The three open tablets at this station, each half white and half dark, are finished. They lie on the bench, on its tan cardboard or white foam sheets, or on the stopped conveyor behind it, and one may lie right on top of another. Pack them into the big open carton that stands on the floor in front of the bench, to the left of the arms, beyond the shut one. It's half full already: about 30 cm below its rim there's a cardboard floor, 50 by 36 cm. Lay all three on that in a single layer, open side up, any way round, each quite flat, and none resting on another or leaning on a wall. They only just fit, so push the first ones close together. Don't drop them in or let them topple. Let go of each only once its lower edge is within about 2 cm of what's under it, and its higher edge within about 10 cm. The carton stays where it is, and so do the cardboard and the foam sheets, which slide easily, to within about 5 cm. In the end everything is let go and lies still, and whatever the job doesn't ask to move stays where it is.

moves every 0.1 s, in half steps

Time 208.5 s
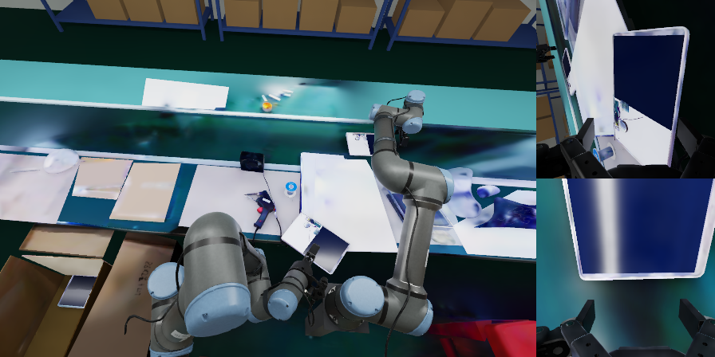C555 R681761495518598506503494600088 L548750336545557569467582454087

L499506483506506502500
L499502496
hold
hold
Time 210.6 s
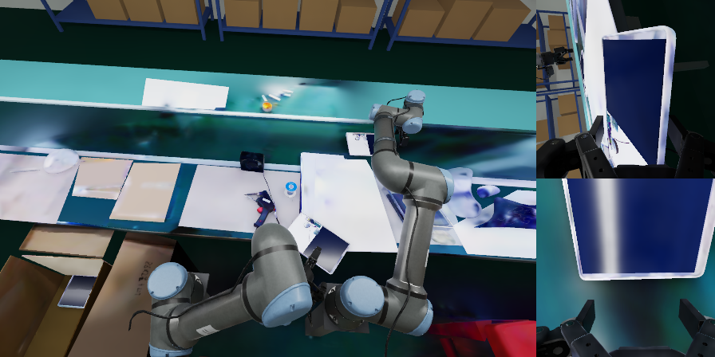C555 R681761495518598506503494600088 L554764342550541577475591468069

L503480505500498500488
L500472500500500500489
L499470497500500500484
L499470497500500500484
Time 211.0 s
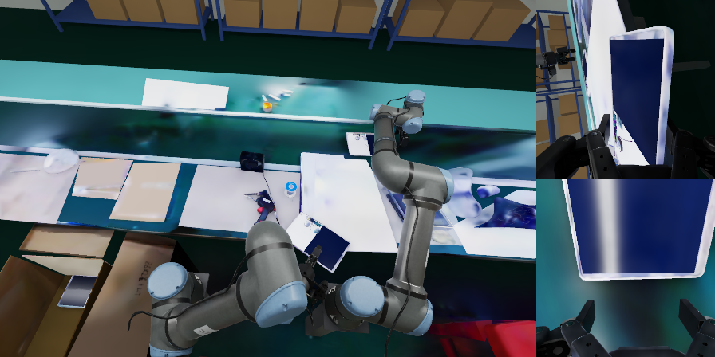C555 R681761495518598506503494600088 L554760343550541577475591467049

L499468497500500500486
L498468499500500500483
L500468500500500500483
L501470503500500500484
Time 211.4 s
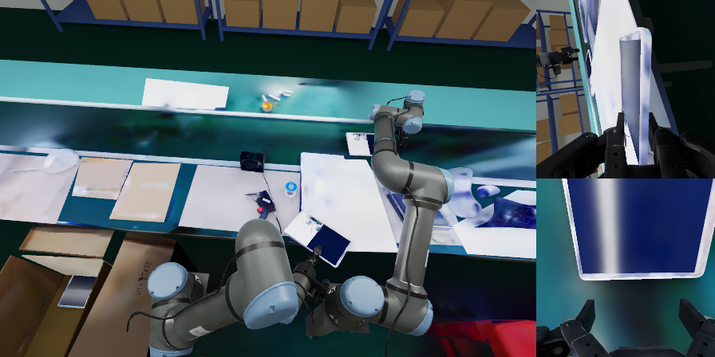C555 R681761495518598506503494600088 L554754343550541577475591467025

L501482503500500500474
L499492502500500500475
L499500502500498500477
L499500502500498500489
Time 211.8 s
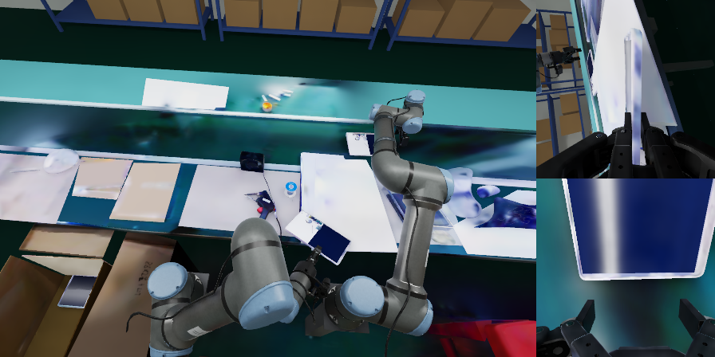C555 R681761495518598506503494600088 L554752343549541577475591467011

L500500500500500500489
L500500500500500500489
hold
hold
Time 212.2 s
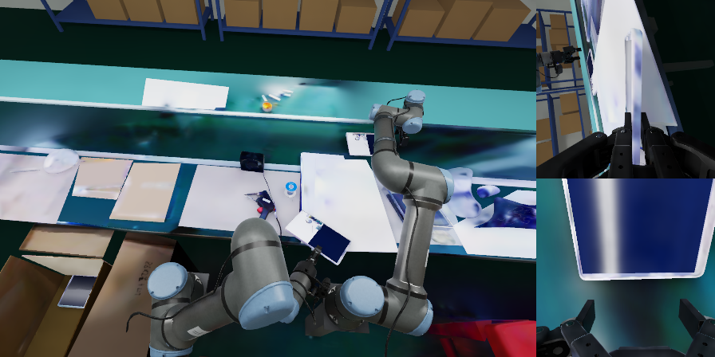C555 R681761495518598506503494600088 L554752343549541577475591467011

hold
hold
L499488497
L497476497
L497466495
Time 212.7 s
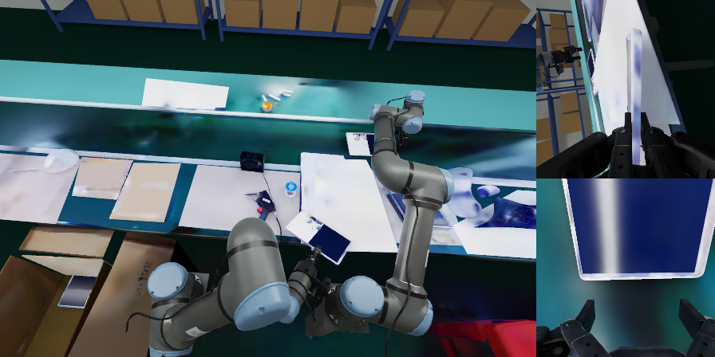C555 R681761495518598506503494600088 L554750343549541577475591467010

L497466495
L497466495
L495468494
L495466494
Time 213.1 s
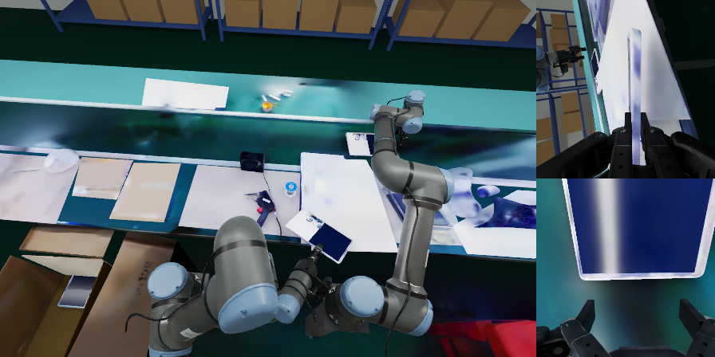C555 R681761495518598506503494600088 L554745342549541577475591467010

L495466494
L495466494
L495468494
L497468495
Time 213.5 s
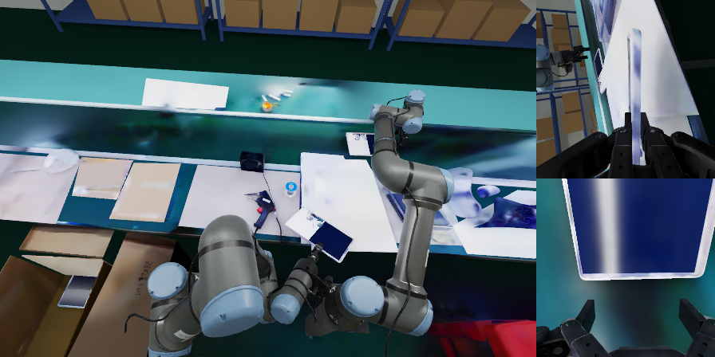C555 R681761495518598506503494600088 L553738341549541577475591467010

L497468495
L497478497
L499490497
hold
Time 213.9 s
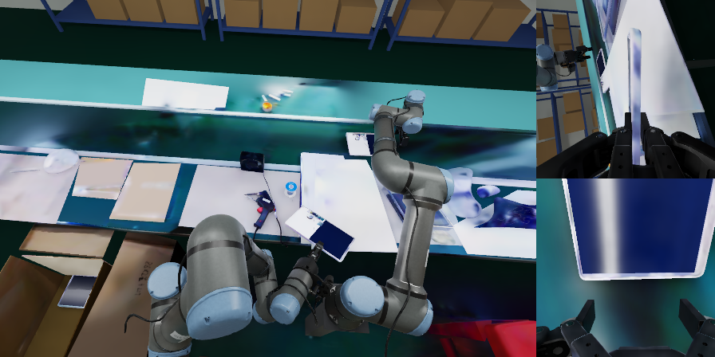C555 R681761495518598506503494600088 L552735340549541577475591467010

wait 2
L498498506
L490492524500496500490
L479484554500490500490
L463476585498482499490
L447470609497478501490
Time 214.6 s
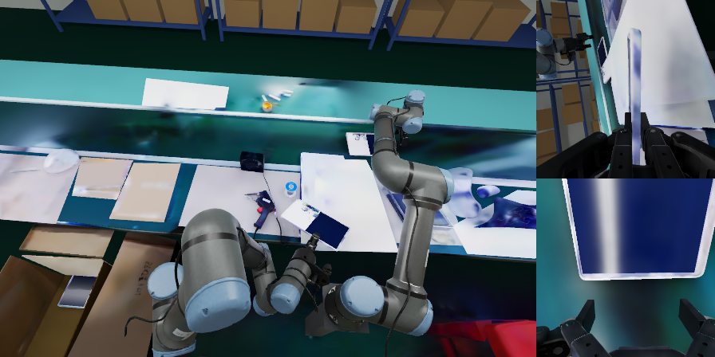C555 R681761495518598506503494600088 L548732351543541580478591465010

L429464629497472501490
L409458644497468501490
L387454654496464501490
L365450657496460501490
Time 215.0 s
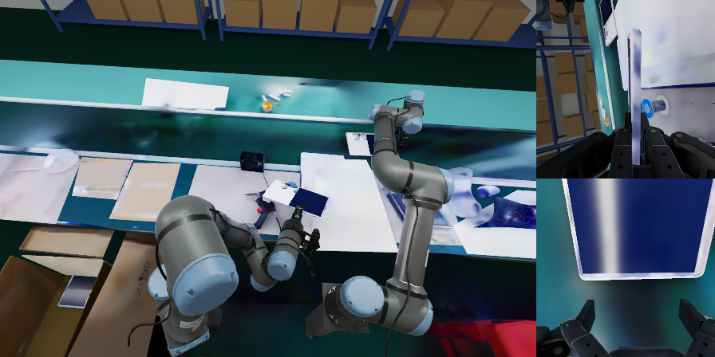C555 R681761495518598506503494600088 L531724377526543586485590459010

L341450656496456501490
L321450645496454501490
L300450631496454501490
L285452613496452501490
